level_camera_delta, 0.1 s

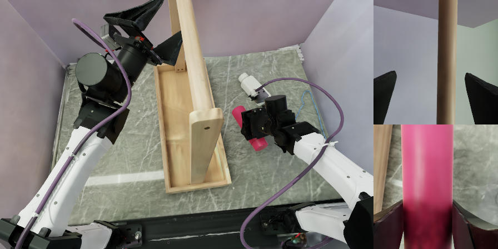R 220 738 301, -29 79 54, 93 10 35, 53. L -42 313 367, 50 -27 82, -42 -91 -5, 86. Camera 833, -2 92 40, 100 2 0

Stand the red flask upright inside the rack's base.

R477470492488508512460 L463517482501495511501
